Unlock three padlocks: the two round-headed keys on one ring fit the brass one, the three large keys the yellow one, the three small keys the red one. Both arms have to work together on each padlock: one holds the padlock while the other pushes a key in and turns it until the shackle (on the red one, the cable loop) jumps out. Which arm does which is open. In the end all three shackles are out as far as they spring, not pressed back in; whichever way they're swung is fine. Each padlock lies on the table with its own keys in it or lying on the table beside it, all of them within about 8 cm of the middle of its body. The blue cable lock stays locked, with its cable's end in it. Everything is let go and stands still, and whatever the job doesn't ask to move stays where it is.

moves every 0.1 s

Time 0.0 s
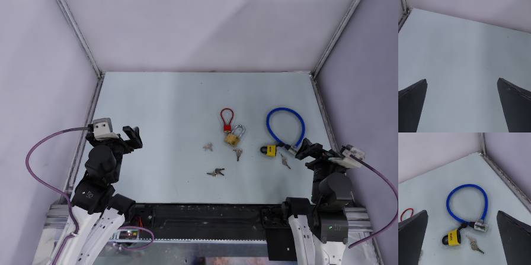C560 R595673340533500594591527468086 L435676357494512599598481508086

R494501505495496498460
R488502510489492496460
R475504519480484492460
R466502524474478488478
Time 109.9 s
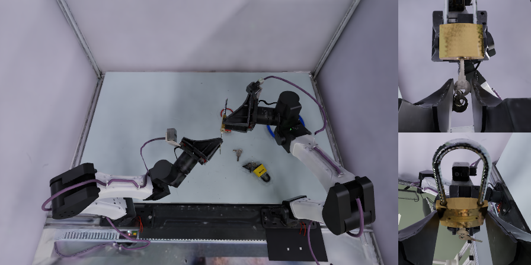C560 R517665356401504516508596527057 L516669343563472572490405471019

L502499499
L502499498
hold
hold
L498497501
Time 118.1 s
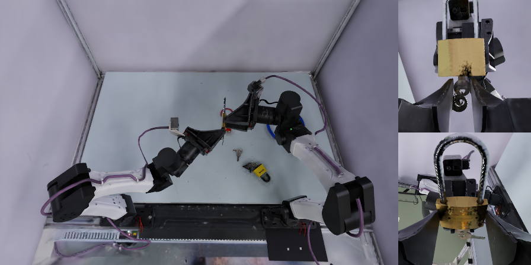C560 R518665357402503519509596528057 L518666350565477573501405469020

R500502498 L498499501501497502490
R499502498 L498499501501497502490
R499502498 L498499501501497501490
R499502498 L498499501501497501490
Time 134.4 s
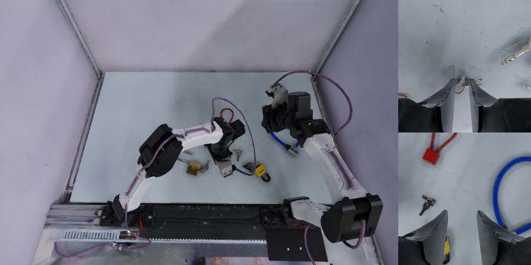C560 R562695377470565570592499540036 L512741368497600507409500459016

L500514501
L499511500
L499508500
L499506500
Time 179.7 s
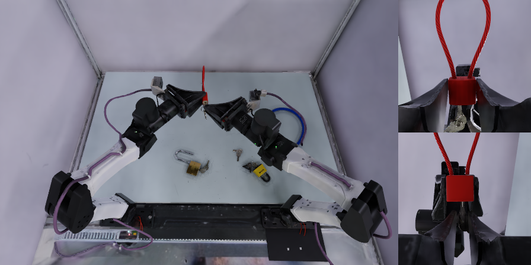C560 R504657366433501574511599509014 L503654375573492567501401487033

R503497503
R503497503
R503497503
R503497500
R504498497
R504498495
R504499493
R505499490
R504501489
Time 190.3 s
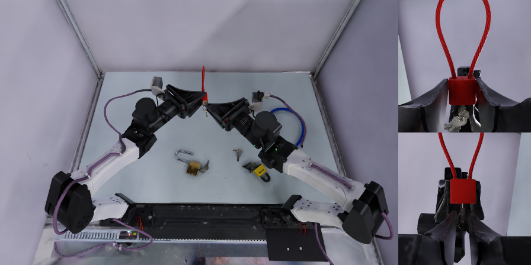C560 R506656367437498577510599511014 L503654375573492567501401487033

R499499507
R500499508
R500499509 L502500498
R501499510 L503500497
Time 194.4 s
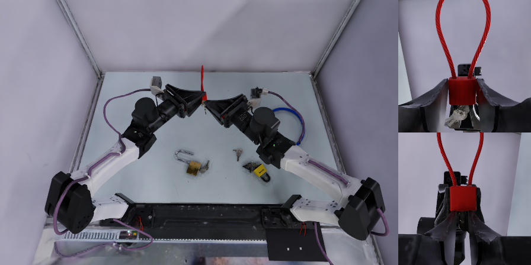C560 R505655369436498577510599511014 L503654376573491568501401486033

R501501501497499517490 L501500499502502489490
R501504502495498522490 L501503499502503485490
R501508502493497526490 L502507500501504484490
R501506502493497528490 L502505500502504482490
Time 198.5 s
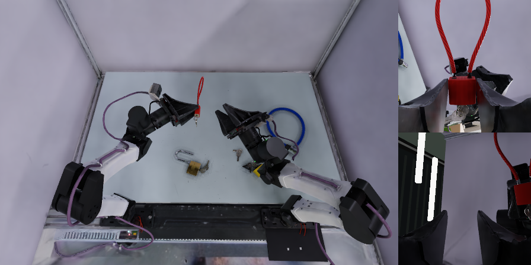C560 R517652362450465580451587507037 L497670373585492553504402479033

R496523487496490495500 L451563543496483548490
R487527486495489493500 L447559542499483549490
R485527485496488493500 L443561540500483551490
R485527485496488493500 L440564540500483553490
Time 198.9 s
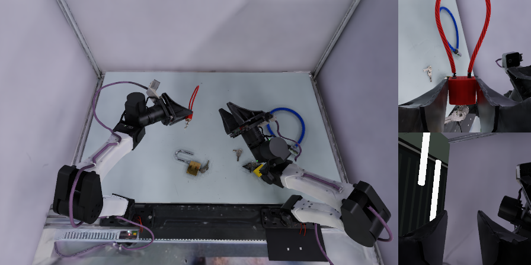C560 R519651363452465580450586508037 L491683378582521553538410477033

R485527485496488493500 L436570541499481555490
R486523486496489494500 L431573541499480557490
R488513487498490496500 L427572539500480559490
R491504489500492498500 L424567538502481560490
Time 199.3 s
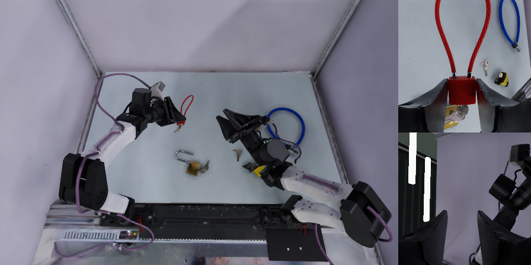C560 R516658360445471578454589500037 L481704385562556555576439477033

R494500492501495499500 L423562537503482561490
R497500496 L425557535504483557490
L426552534504483554490
L433545532505483543490
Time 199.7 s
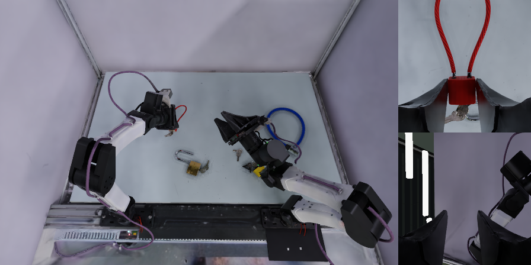C560 R515658359441471576455589499037 L471724389533576555594476477033

R501499501 L440539531506484535490
R501499501 L449531530507485525490
R502499501 L455527529508485519490
R502499502 L459524525507485515490
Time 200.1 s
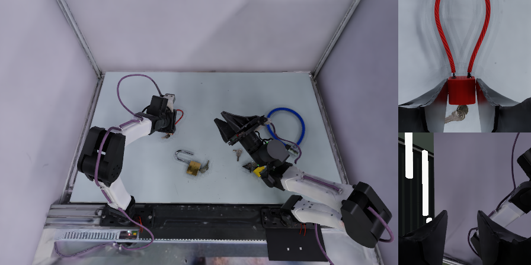C560 R515658359441471575455589499037 L467735393523580556597489476033

R502499502 L461521524507485513490
R501500502 L462514523507485513490
R501500502 L462510522506485512490
L462505519506485512490
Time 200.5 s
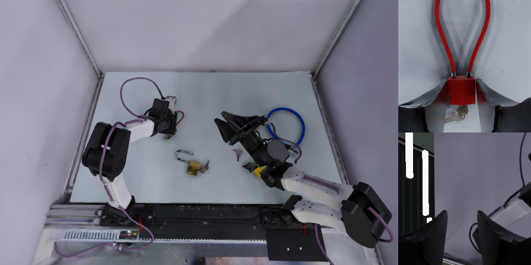C560 R515658358441471575455589499037 L468740394522579557597490476033

L461503517505485512490
L461502515504485512490
L461502514504485513490
L460503513504485513490
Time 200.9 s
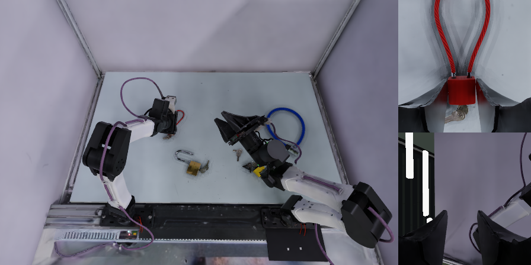C560 R515658359441471576455589499037 L468740395522578558597490476033

L460503513504485513490
L462502512503486512490
L466502510503487511490
L473501507502489510490
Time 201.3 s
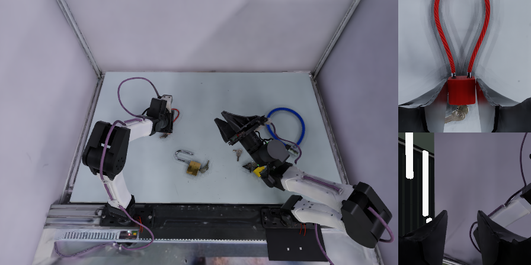C560 R515658359442471576455589499037 L462740398515578561598495482033

L481500505502492508490
L486500503501494507490
L489500502501495505490
L492500501500496504490
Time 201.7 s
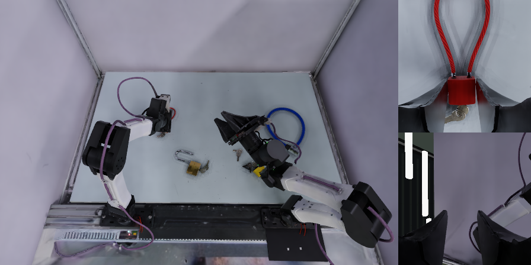C560 R515658359441471576455589499037 L460740399509578562599499486033

L495500500500498502490
L498500499
hold
hold
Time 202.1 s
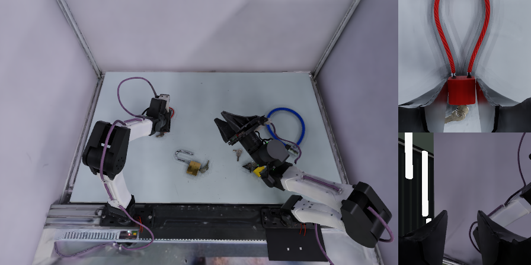C560 R515658359441471576455589499037 L458740399506577563599502488033

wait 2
L501500499499500500515
L501500499499500500515
L501500499499500500515
hold
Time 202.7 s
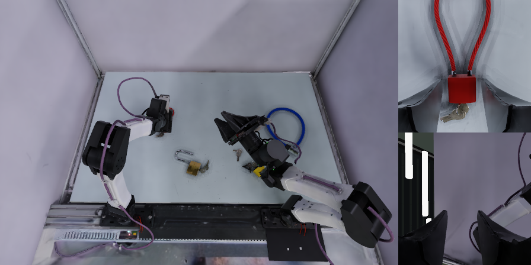C560 R515658359441471576455589499037 L458741399506578562599502488046

hold
L501498502
L501498502
L501494502
L501490502
L501479502
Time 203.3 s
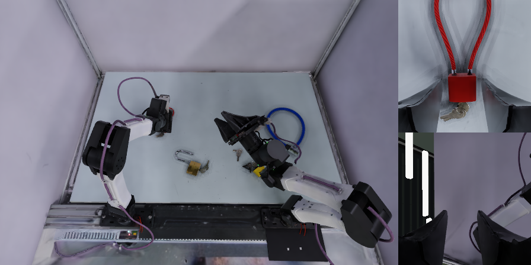C560 R515658359442471576455589499037 L458741398505579561599502488046

L501469502
L496465499502500499534
L491463496503500499534
L481460490503500499524
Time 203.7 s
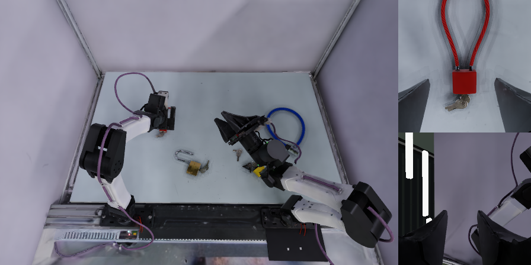C560 R515658359442471576455589499037 L456734398505579562599502490080

L474458487
L470455483
L470455481501503499500
L477461483500504499500
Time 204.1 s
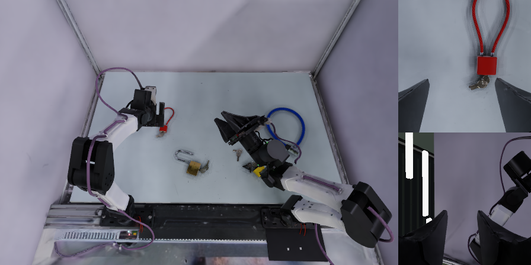C560 R515658359442471576455589499037 L446722395502578563600502493080

L484468485500505499500
L494481489499505500500
L500490491499505500500
L503493495500505499500
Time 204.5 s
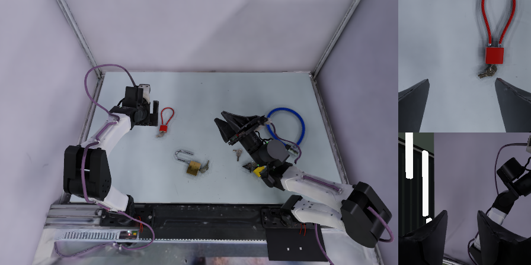C560 R515658359442471576455589499037 L442717392503579562600503492080

L503492498501504499500
L503491500502504499500
L502491501502503499500
L502491501503502499500
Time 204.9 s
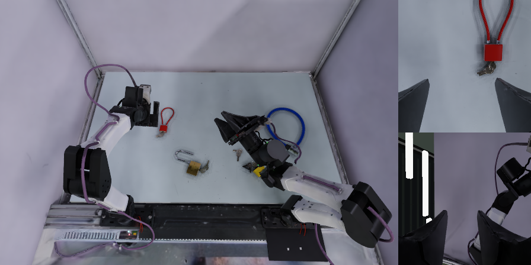C560 R515658359442471576455589499037 L443717391505579561599502490080

L501492501503501499500
L501494501
L501498501
hold
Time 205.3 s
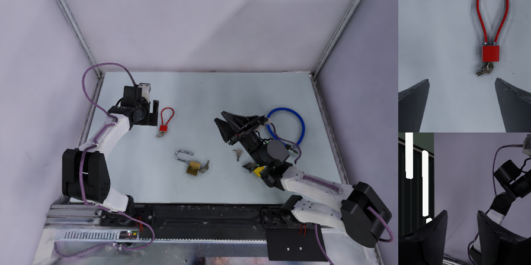C560 R515658359442471576455589499037 L443715392506577563599502489080

L500502501
L500502501
L500502501
L500502501
L500502501
L500502501
L500502501
L500502501
L500502501
L500502501
L500502501
L500502500
L500503500
L500502499
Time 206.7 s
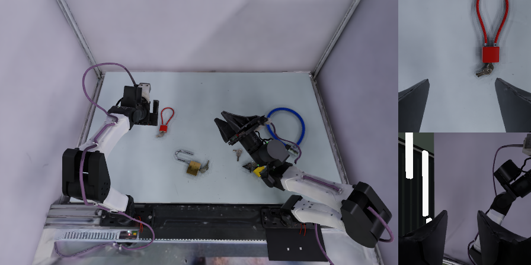C560 R515658359442471576455589499037 L443715392506577563599502489080

L500502499
hold
hold
hold
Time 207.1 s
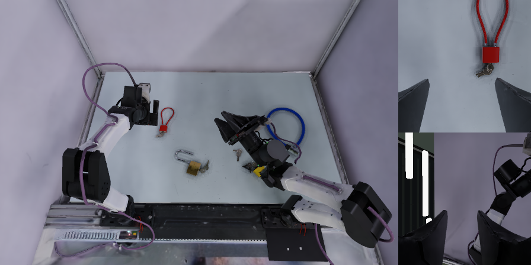C560 R515658359442471576455589499037 L443715392506577563599502489080

done
